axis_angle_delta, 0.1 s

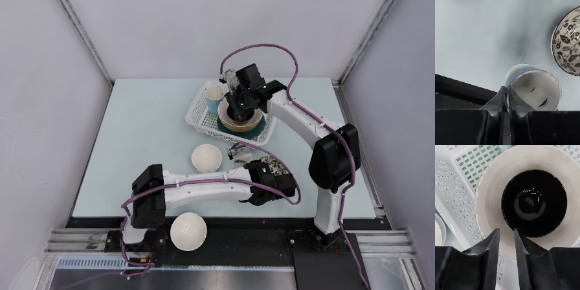R 434 -43 166, 52 37 -77, 65 -75 7, 20. L 145 -54 131, 55 15 -82, 33 -94 4, 5. Camera -119 13 856, 51 2 -86, 1 -100 -2

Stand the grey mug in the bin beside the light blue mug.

right position: -1.7 -2.0 2.4; rotation: 0.87 0.49 0.02 2.8; gripper: 2.0
left position: 4.0 2.4 4.3; rotation: -0.34 -0.09 -0.94 4.1; gripper: 0.0
